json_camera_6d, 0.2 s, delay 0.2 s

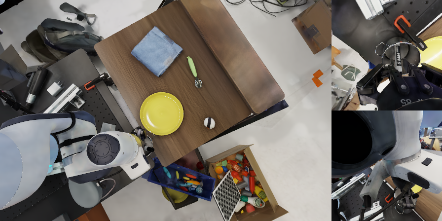R -89 141 797, 14 16 98, 21 -97 13, 30. Camera 906, 0 -14 -99
{"arm": {"position": [-0.089, 0.141, 0.797], "rotation": [-0.968, -0.186, 0.169, 0.209, -0.969, 0.134], "gripper": 0.030}}

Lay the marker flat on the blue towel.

{"arm": {"position": [-0.086, 0.139, 0.810], "rotation": [-0.969, -0.183, 0.168, 0.207, -0.969, 0.136], "gripper": 0.030}}
